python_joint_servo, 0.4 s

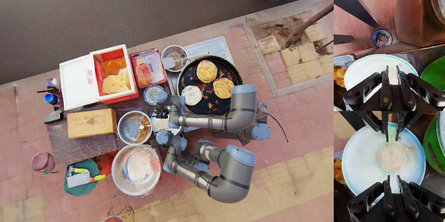R joints -38 -129 -83 -60 106 -97, 475 261 35, -23 15 -96, 53 85 0, 24. L joints -50 -84 -146 -36 83 -114, 357 330 34, 13 -6 -99, 45 89 1, 24. Camera 315 306 1250, 14 -7 -99, -52 -85 -1
right.servo_j([-0.666, -2.259, -1.444, -1.042, 1.856, -1.691])
right.gripper.move(0.024)
left.servo_j([-0.875, -1.475, -2.548, -0.632, 1.443, -1.995])
left.gripper.move(0.024)

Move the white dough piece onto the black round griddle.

right.servo_j([-0.654, -2.267, -1.460, -1.018, 1.856, -1.678])
left.servo_j([-0.875, -1.492, -2.553, -0.611, 1.443, -1.995])
